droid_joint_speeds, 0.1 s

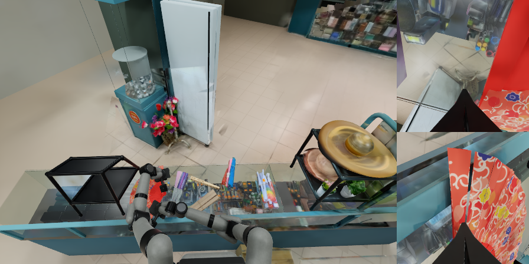R joints -19 -6 -66 -88 -66 1 -61, 344 299 25, 13 55 -82, 33 76 56, 0. L joints -37 26 -13 -65 -101 -69 -30, 574 243 24, 29 -14 -95, -16 97 -19, 0. Camera -74 32 1166, 68 -2 -73, -4 -100 -1

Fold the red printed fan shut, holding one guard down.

[0.00, -0.01, 0.01, 0.07, -0.01, -0.04, 0.06, 1.00, -0.04, -0.06, -0.02, 0.15, -0.23, 0.04, 0.22, 1.00]
